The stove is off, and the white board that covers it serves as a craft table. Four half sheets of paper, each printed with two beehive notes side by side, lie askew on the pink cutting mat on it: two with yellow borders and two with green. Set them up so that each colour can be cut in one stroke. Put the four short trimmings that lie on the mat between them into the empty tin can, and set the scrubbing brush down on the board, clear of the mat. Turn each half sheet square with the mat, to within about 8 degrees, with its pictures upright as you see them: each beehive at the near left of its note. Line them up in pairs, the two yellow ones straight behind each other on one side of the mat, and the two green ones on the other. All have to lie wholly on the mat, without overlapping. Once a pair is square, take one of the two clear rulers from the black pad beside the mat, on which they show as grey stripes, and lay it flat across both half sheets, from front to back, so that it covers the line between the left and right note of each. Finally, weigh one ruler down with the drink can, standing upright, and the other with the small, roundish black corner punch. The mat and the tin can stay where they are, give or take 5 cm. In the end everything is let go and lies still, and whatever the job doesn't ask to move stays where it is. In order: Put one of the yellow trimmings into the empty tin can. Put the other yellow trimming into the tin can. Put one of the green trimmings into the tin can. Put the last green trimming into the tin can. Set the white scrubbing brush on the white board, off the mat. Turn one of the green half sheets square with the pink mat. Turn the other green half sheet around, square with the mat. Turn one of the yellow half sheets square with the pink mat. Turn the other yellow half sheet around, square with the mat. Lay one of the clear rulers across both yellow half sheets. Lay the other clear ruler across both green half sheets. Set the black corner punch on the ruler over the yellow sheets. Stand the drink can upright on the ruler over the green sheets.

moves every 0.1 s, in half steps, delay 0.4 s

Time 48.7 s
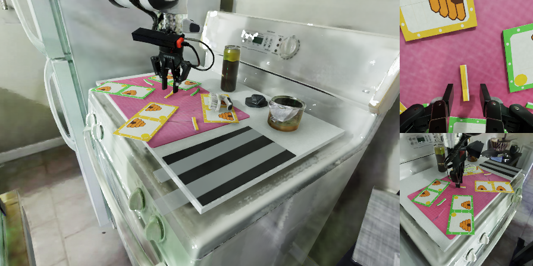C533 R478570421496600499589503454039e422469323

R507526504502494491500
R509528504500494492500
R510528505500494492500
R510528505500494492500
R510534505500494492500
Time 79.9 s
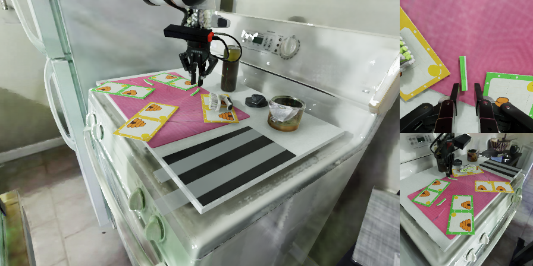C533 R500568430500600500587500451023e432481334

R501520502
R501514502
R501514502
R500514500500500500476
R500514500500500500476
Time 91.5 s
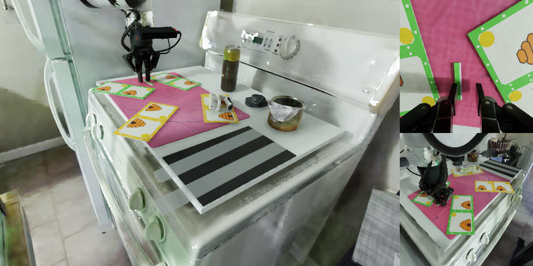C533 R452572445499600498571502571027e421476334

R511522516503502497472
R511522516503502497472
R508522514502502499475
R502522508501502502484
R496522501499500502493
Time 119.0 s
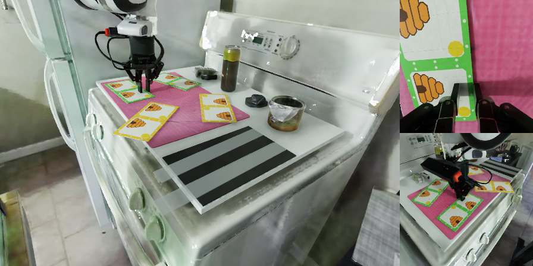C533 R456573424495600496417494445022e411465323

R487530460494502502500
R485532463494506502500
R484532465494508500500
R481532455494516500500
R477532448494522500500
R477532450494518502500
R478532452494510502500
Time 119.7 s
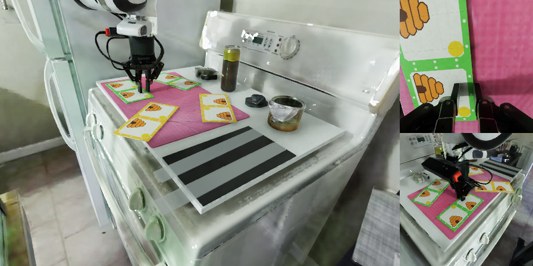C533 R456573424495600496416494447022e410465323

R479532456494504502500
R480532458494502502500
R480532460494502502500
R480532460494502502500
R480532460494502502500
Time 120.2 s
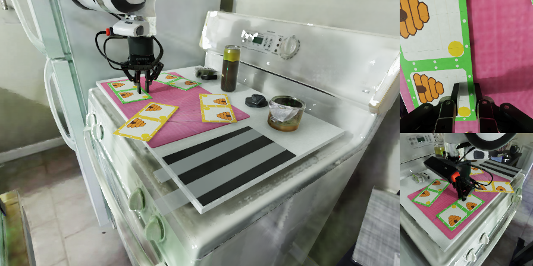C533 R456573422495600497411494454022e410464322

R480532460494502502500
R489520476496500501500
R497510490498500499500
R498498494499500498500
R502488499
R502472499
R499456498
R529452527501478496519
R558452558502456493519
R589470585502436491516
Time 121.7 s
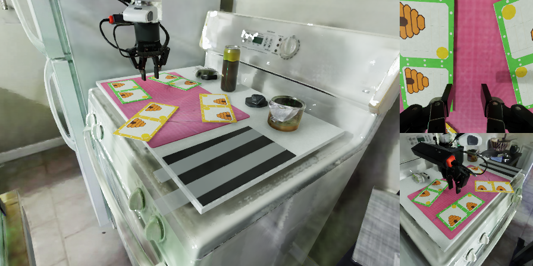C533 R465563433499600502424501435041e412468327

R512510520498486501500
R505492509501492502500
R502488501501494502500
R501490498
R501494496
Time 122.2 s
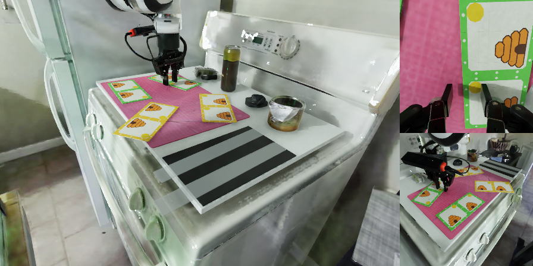C533 R476572444502600502441503419041e419478338

R498498494
R499500496
R497500497
hold
hold
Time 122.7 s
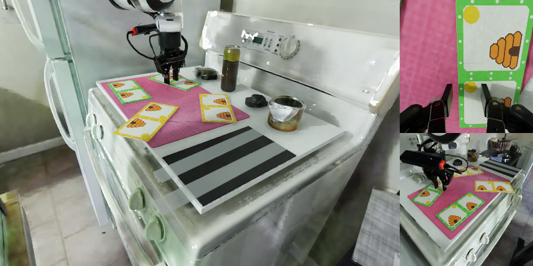C533 R476570444501600502443503418041e419479339

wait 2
R501510498
R502520499
R502528499
R502536499
R499538496498500499500
R498536492496500499500
R499532496498500499481
R502530499498500499481
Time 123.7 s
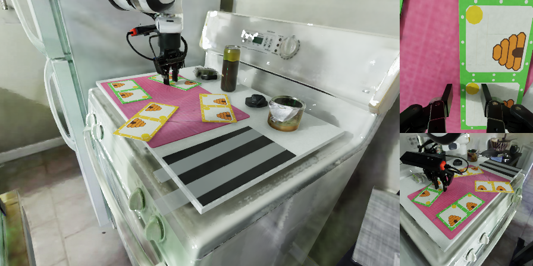C533 R476572444501600501443501418041e420479339

R498532480498490499484
R494538458496482499493
R493538446496466499500
R493538433496456501500
R514534454498438501500
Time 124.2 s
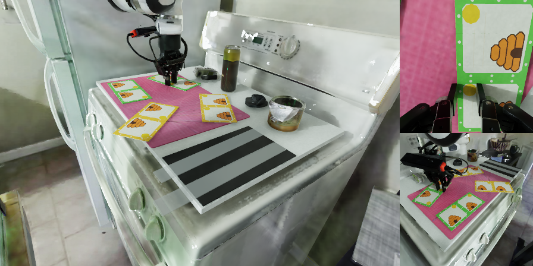C533 R476572444501600501444501417023e420479338

R534530480499426498500
R539530497501420498500
R541530507501418498500
R540530516501416498500
R538530524501416498500
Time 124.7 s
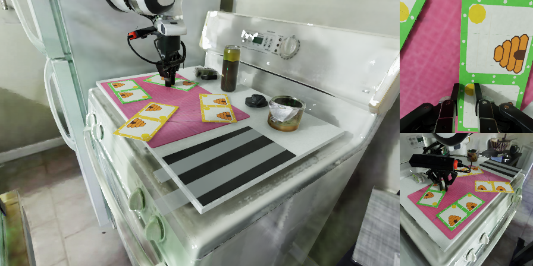C533 R476572440500600503471502404022e420477336

R534530532499416498500
R529530537500416500500
R527530542500416500500
R522530548500416500500
R519530551500416500500
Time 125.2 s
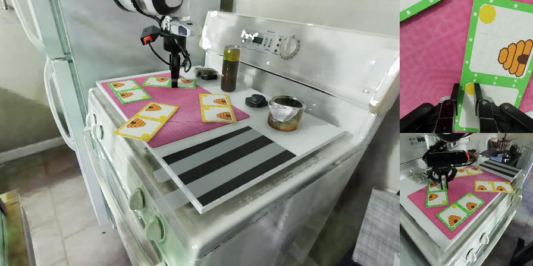C533 R480572440498600504524504403022e425479336

R513530552500416500500
R509530554502416499500
R505530555502416499500
R498530552502416501500
R494532552501416502500
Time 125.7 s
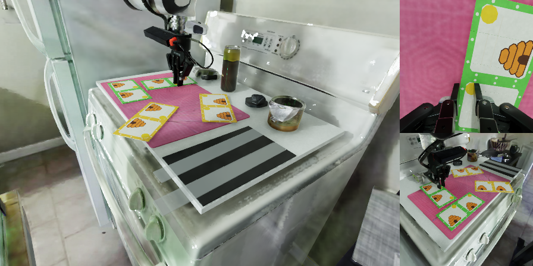C533 R483572444495600502571505429022e429485340

R487532549501416502500
R482532545501416502500
R471532535501416502500
R462534526499416502500
R454534520499414504500
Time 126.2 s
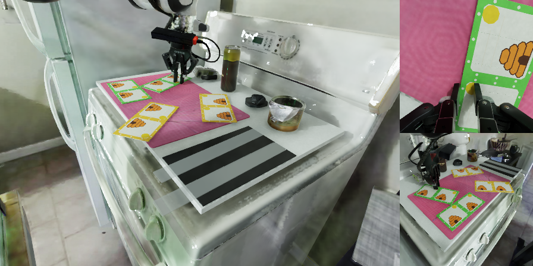C533 R482572449494600500597506476022e432492344

R449534517499414504500
R447534511499414504500
R446534507499416502500
R457534504499440502500
R466534499499464502500
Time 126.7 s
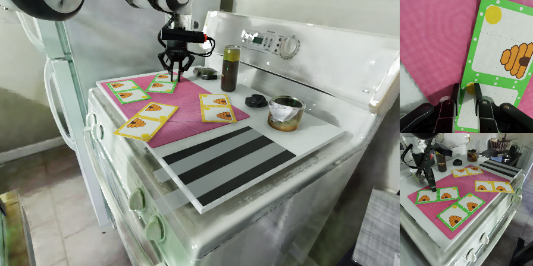C533 R477572452494600497596507529022e432496346

R476534496497482503500
R478534496496490501500
R480534495496494501500
R480534495496496501500
R480534495
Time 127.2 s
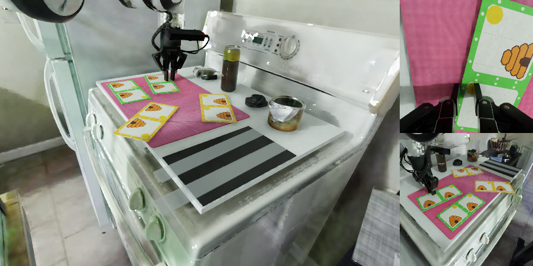C533 R473572454495600496580507559022e432496347

R480534495
R501532489498488499500
R523530485498480494500
R524530483498464494500
R526530482498452494500
R521532486499462496500
R515532487499476496500
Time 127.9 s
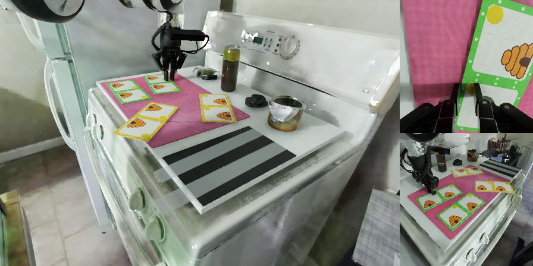C533 R473572454494600496578507563022e432496347

R512532490498488494500
R510532491498492494500
R510530491498494494500
R510530491498496494500
R510532491498496494500
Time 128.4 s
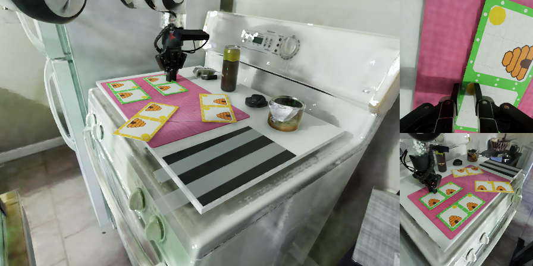C533 R476572453495600496565507576022e433496346

R510530491498496494500
R509520493500498494500
R507510494503500495500
R503500497503500495500
R500490500505500495500
R497474503505500495500
R493462506505500495500
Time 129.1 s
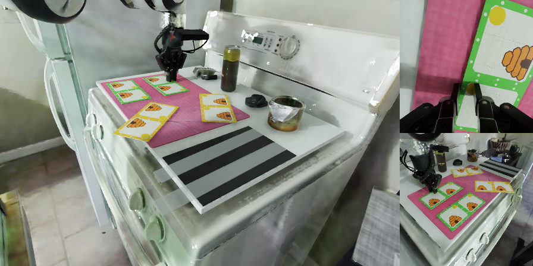C533 R476572452496600495564506577022e433495346

R495460454503522495519
R499462401501546496519
R501476352501566498516
R499486323502576499507
R496496305501582498500
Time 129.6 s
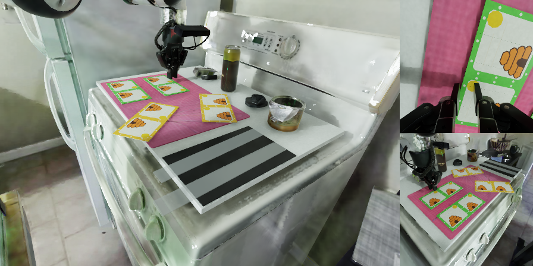C533 R477568452497600497565504575025e432490342

R494504298503584497500
R490506299503586495500
R489506301505586495500
R490508303505588495500
R491510309507588494500
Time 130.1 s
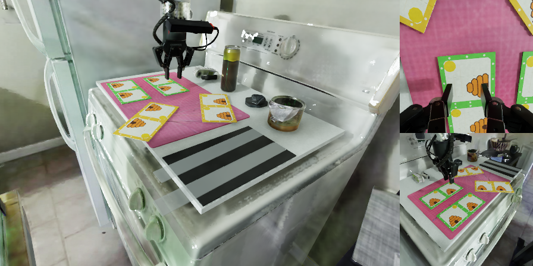C533 R480563426496600496591505542041e427473326

R491530332507578494500
R490550357507568496500
R489544410507546496500
R489532453507528496500
R490514486507518496500
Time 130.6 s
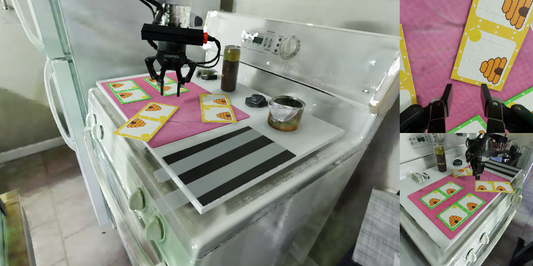C533 R482565392496600496600504493041e416460307

R494504500508512498500
R497500503508510498500
R497502505508508498500
R499502502506506498500
R498502501504504499500
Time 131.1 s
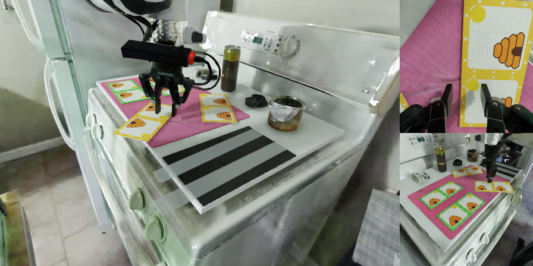C533 R480570380497600497597503476041e410457300

hold
hold
hold
hold
hold
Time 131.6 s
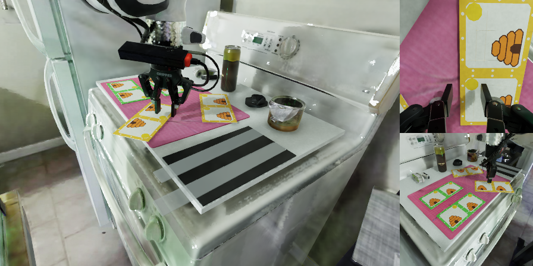C533 R480570380497600500596503473041e409457300

R503510503
R506522507502500499500
R506530507
R505536505
R499534498499500502500
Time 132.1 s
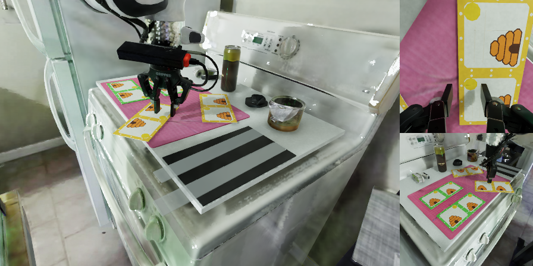C533 R480570380498600500596502473041e408457299

R493530491495500505500
R490522495495500505481
R488520495495500505481
R493520506497488505484
R504520515497478505493
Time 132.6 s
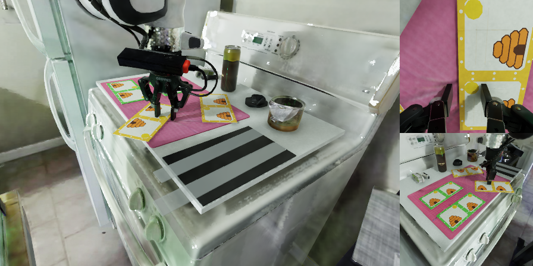C533 R480573380498600501596502473041e409457300

R503520524497462505500
R505520532497448505500
R503520541498432507500
R504520545496418507500
R502522543495410505500
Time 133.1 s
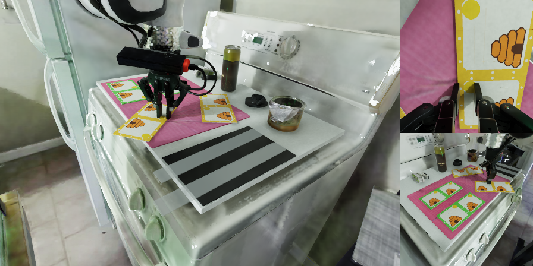C533 R479572381498600502598503479023e409457300

R500522544493408506500
R496522538493408506500
R495522535493406504500
R499522525493432504500
R501522518493456504500
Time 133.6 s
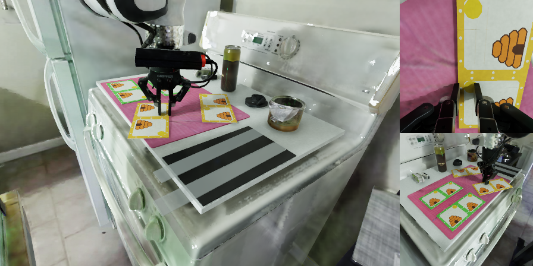C533 R479572386496600502597503524022e411458302

R504522513493476504500
R505522511492484502500
R505522509492488502500
R505522509492490502500
R505522509492490502500
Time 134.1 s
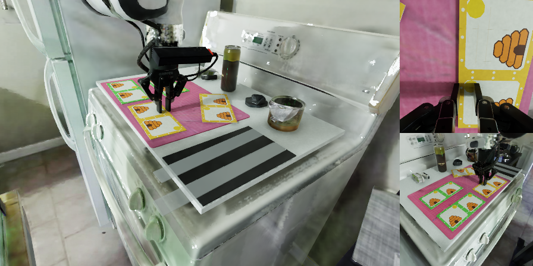C533 R478572389496600500583504556022e412458304

R505522509492490502500
R513522494492494502500
R520522482492498502500
R525522478492494502500
R529522477492490502500
R529522477492490502500
R527522480492490502500
R526522480492492502500
R524522481492494502500
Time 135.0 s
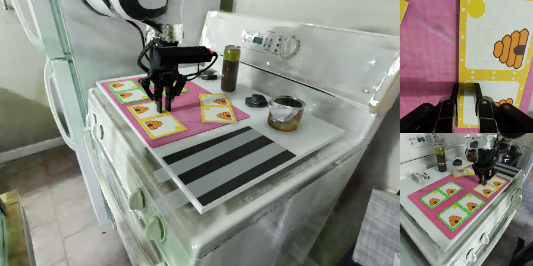C533 R478572389496600500582504557022e412458304

R524522481492494502500
R524522481492494502500
R524522481492494502500
R524522481492494502500
R513514488492496502500
R504506493494500502500
R503496495494500502500
R499486498
R499470498
R499456498
R545448527497524497519
R589448556500550494519
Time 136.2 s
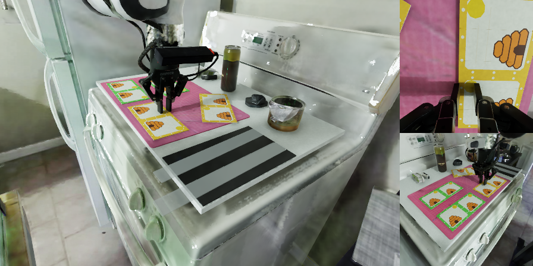C533 R478572389496600500581504558022e412458304

R628466578500570492516
R654490589498580492507
R645534579495570495500
R624566571493558496500
R584564547491536498500
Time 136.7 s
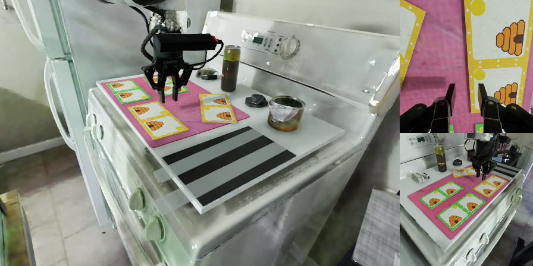C533 R485563395500600503591499541042e415460306

R553544533491518498500
R533518522493508498500
R524500512495502497500
R520496505495500497500
R519498501495500497500
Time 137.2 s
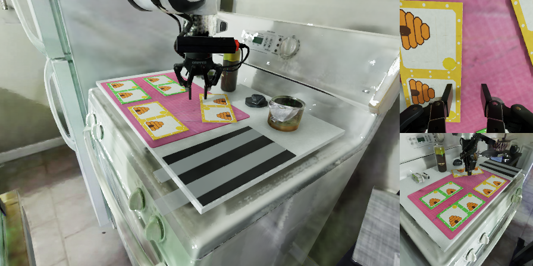C533 R502570405502600503600498507041e426466316

R514504498494500500500
R510506499
R506506500
R502504501
hold
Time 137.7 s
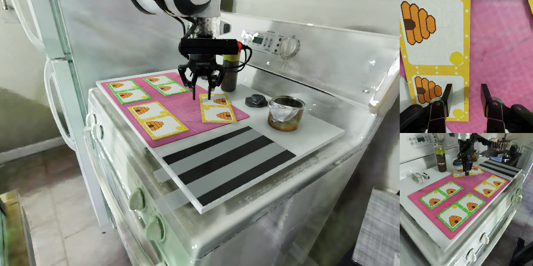C533 R504569406504600502600496506041e428469318

hold
R498496499
R497496497
R497498497
R497498497
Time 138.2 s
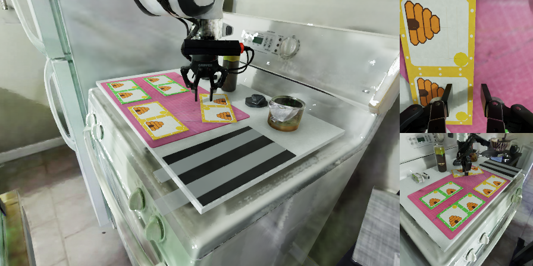C533 R505571406503600500600497506041e430470319

R497498497
R497498497
R497498497
R497498497
R497498497
R497498497
R497498497
R497500497
R497500497
R497502497
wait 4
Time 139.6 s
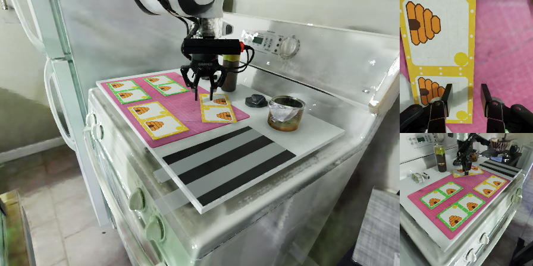C533 R505570406503600500600497506041e430470319

R501510504
R501522504
R501530504
R504536507
R504536505502500499500
R501534504500500500500
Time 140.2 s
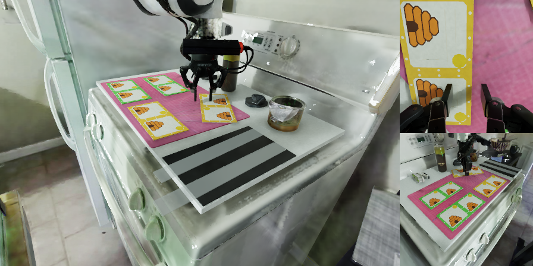C533 R505571405502600500600498506041e429470319

R503530503500500500481
R507528504500500500481
R494530514500510500484
R476532526498518501493
R470532532498534501500
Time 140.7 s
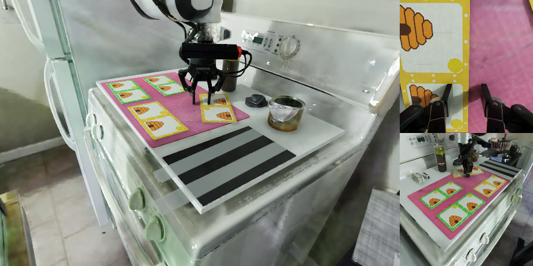C533 R504573405502600499600498506039e429470319

R467532537498546501500
R478532540498562501500
R493530540498576501500
R521530531496584499500
R545528525496586499500
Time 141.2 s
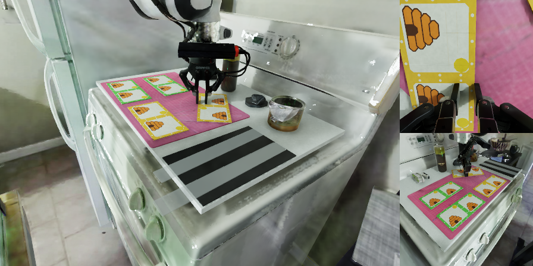C533 R503572407504600500600496492022e429470319

R552528523496586499500
R555528520496588499500
R552528516496588501500
R549528517496588501500
R546530514497588503500
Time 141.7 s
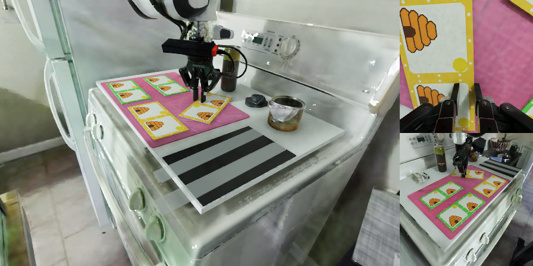C533 R504572409505600497583495445022e429471322

R543530513497588503500
R541530507499588502500
R540530503496588501500
R539530497496586501500
R536530494496586501500
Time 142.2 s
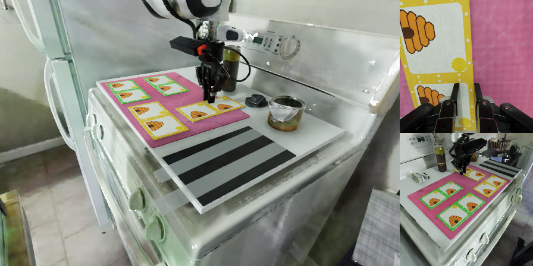C533 R511572409503600494542494409022e432475326

R531530491497586503500
R528532488497588503500
R508532485495588504500
R489534482495586504500
R477534477493586504500
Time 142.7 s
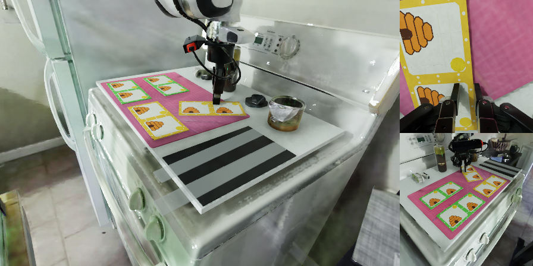C533 R516572407500600494488494401022e434478328

R470534473495586505500
R461534465495588505500
R456534463495588505500
R460534470497562505500
R465534481497536505500
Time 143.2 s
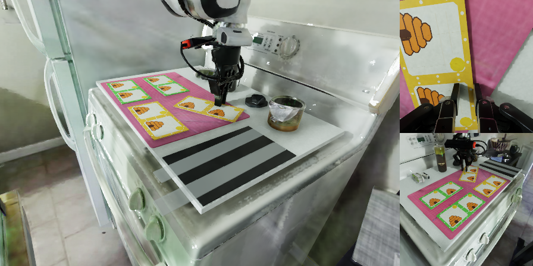C533 R518572404498600495438494422022e433477328

R472534489499518504500
R478534496499510504500
R480534497499506504500
R481534499500504506500
R481534499500504506500
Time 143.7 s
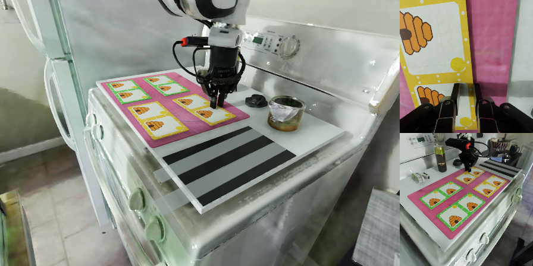C533 R515572400495600495415494448022e430474326

R481534499499502504500
R481534499
R481534499
R481534499497502505500
R481534499497502505500
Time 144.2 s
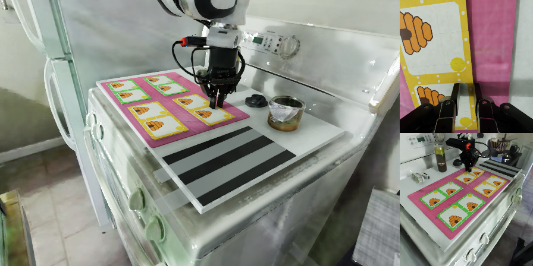C533 R515572400495600496414494450022e430474326

R477530509501502504500
R471528516503504503500
R469528521503506503500
R465528524501508504500
R467528524501508504500
R473528522501506504500
R476528519
